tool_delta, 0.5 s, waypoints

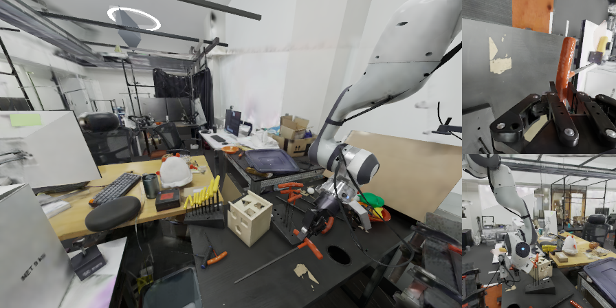R 242 423 351, -65 67 -36, -61 -74 -29, 17. Camera 564, 0 35 94, 100 -1 0

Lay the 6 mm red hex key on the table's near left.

R494451551496498499484
